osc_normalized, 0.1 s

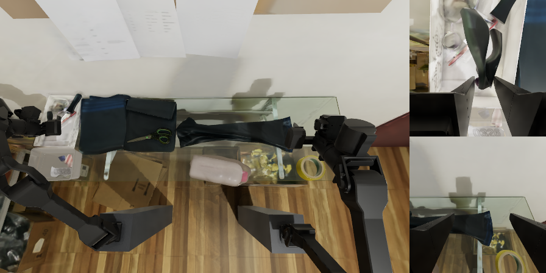R 350 -349 285, 77 1 -64, 0 -100 -1, 85. L 406 642 84, 24 -1 -97, 6 -100 3, 25. Camera 135 -37 861, 30 2 -95, 0 -100 -2

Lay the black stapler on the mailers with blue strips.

[0.000, 0.000, 0.000, 0.000, 0.000, 0.000, -0.97, 0.017, -0.065, -0.001, -0.001, 0.001, -0.005, 1.00]
